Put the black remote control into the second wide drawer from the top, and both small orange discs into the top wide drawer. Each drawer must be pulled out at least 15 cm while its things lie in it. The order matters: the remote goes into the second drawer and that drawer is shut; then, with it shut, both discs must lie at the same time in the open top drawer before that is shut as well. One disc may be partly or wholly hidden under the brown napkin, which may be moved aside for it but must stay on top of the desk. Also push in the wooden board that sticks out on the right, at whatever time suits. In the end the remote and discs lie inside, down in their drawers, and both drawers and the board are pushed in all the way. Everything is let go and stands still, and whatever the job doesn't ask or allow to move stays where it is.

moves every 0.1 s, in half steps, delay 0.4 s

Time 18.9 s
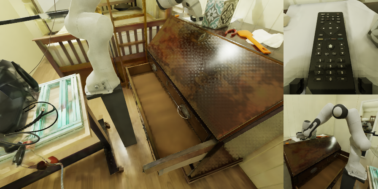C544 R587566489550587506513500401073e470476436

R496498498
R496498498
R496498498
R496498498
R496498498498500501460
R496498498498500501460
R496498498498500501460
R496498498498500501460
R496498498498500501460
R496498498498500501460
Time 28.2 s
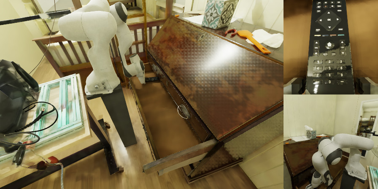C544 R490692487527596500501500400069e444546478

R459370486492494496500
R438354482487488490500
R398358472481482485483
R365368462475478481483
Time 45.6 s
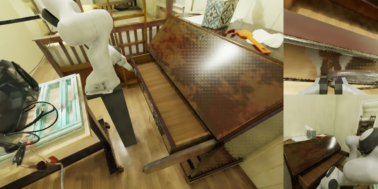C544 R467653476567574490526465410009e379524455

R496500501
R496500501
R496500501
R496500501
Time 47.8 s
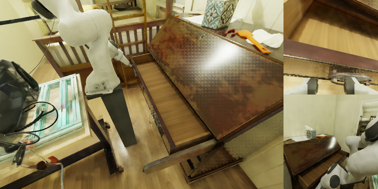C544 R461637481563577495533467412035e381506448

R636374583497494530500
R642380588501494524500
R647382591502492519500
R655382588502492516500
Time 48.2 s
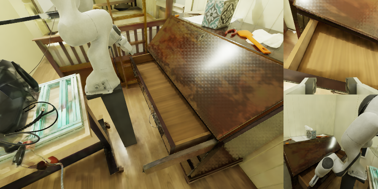C544 R474613493549587497546471416041e403482444

R658386586502492513500
R663388582503492510505
R666390580503492508505
R668396576503494508505
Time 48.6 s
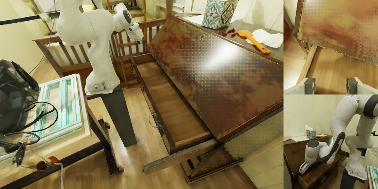C544 R493596506539592499552477418041e425470440

R670400574503494508500
R674406571504494505500
R680410569504492505500
R691420566504492505500
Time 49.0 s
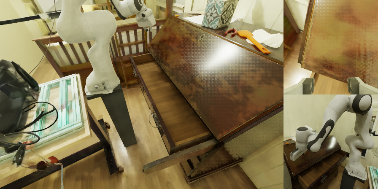C544 R512581516533594503558482420045e438468437

R698428565504490505500
R697446561506488505500
R694460556506488505500
R660496545506490505500
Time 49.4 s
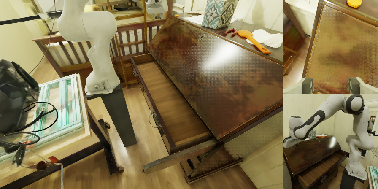C544 R533563526526596510564491423046e447470439

R627524534505492504500e592580548
R588540523
R562540513
R550532502
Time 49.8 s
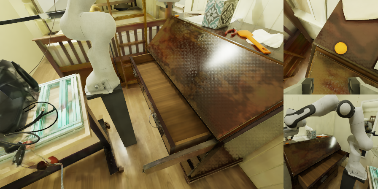C544 R554550533520596518570499429046e457476444

R542524496498506497500
R543522490498506497500
R539520488498506497500
R528516491
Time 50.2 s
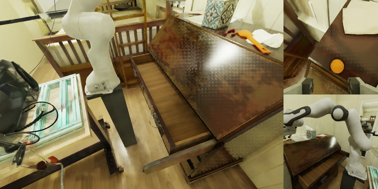C544 R560553537518596521573501432046e465482448

R513510498
R502502503
R495498504
R494496502
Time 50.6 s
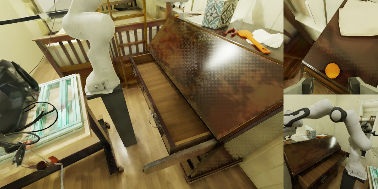C544 R565555536519596519572500430046e466484449

R496496498
R498498497
R498498497
R498498497
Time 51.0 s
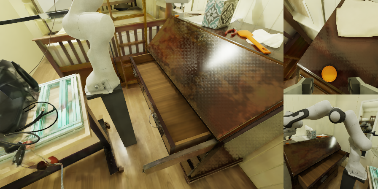C544 R566556536519596519572500430046e467485449

R498498497
R498498497
R498498497
R499508498
R498518501
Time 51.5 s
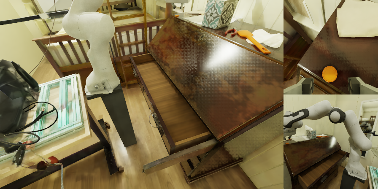C544 R566556537519596519572500430046e467485449

R501540504
R502560509
R504570512
R507572512
R507556510
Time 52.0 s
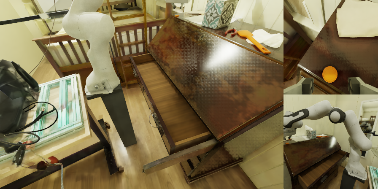C544 R566556537519596520571500430046e467485450

R508540507
R506522505
R505512504
R505508504
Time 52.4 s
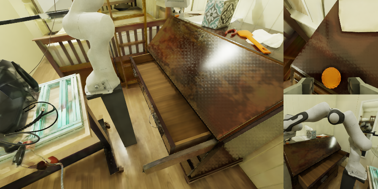C544 R566566538520596518572498430046e468488452

R505508504
R505508504
R505508504
R505508504
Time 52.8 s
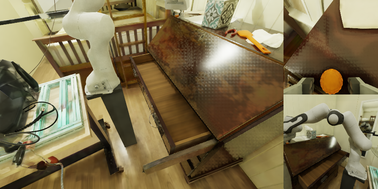C544 R566567538521596518572497430046e468489453

R505508504
R504506502
R502504503
R502500503
R502498503
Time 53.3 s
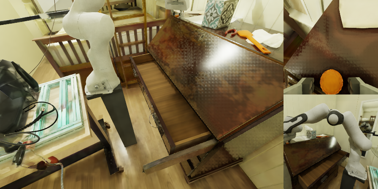C544 R566567538520596519571499429046e469489453

R502496503
hold
hold
hold
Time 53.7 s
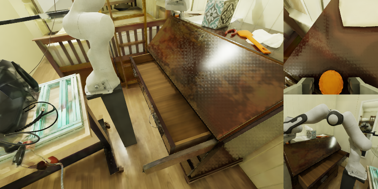C544 R566568538520596519571500430046e469489453

hold
hold
hold
hold
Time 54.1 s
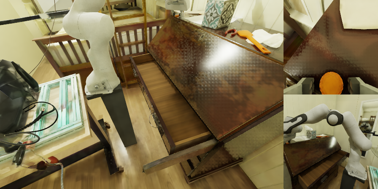C544 R567568538520596520571499430046e469490453

hold
R499502498
R499504498
R499504498498500501496
R499504498
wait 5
R499502498500500500460
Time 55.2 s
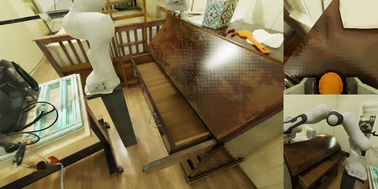C544 R567568538520596519571499430041e469490453

R500502500500500500460
R500502500500500500470
R500502500500500500470
R500502500500500500470
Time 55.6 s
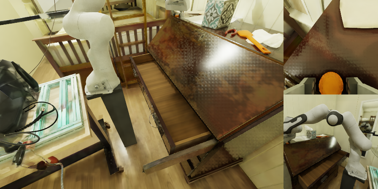C544 R567568538519596519571500430030e469490453

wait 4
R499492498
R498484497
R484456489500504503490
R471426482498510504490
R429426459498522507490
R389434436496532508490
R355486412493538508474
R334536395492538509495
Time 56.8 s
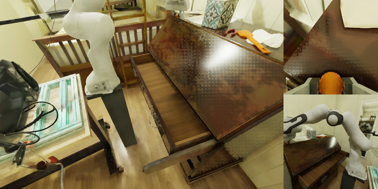C544 R566567538518596519571500430030e467488452

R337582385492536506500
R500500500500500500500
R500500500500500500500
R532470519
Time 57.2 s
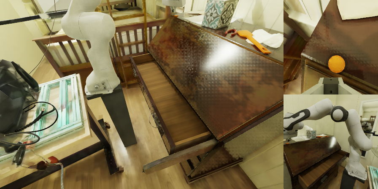C544 R552562533517598514560501420000e461481448

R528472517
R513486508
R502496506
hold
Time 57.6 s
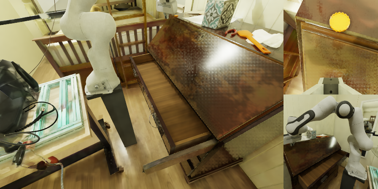C544 R545567528516598512556501417000e456476445

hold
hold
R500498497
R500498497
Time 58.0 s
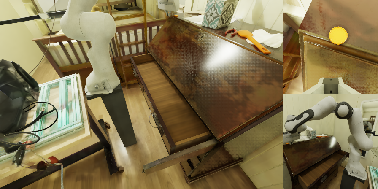C544 R547565530516598512557501418000e457477446

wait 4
R503486500500500500514
R507476502500500500514
R530460513502504499538
R551448521500508497523
R577464532501516494520
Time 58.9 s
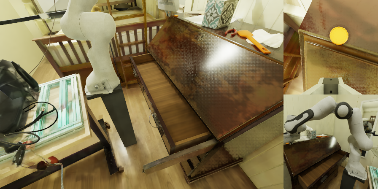C544 R547565530516598512557501418001e457477446

R597488545500524493505
R594522547500526493507
R586546547498524491500
R561556537498518494500
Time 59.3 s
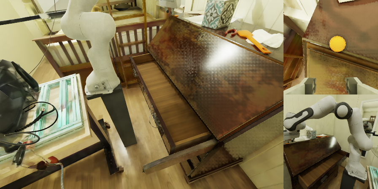C544 R554557532517598513554502416043e460480448

R539554528498512494500
R523538520499508496500
R515522516499506496500
R511508512502506496500
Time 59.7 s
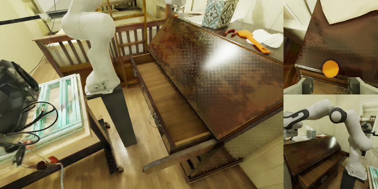C544 R564562536520597512547501412046e465487452

R510500510502506496500
R509498506502506496500
R509500506502506496500
R508502504500506497500
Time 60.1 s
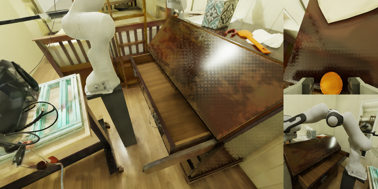C544 R565566538520597510546500411046e467491455

R506502505
R505502504
R504502502
R504500499
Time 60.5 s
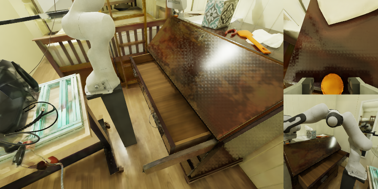C544 R566566538520597511544501410046e467491456

R504500499
hold
hold
hold
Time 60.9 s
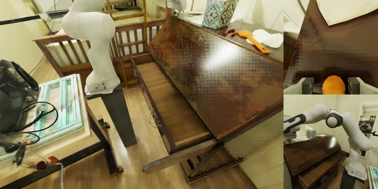C544 R566566539521597511543501410046e467492456

hold
R498502497
R496504495
R492508493
R490512490
R487512490
R486512488
R484508489
R486506491
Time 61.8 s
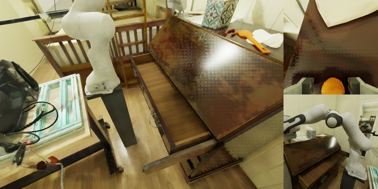C544 R567567539522597511543500410046e467492456

R486504491
R487502490
R487502490
R487500490
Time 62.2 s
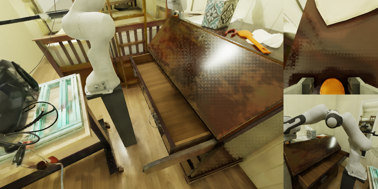C544 R566568539522597511543500410046e467492456

R487500490
R488500491
R491500492
R494500495
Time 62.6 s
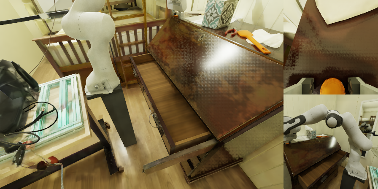C544 R566568538522597511543500410046e466492456

R498500497
hold
hold
hold
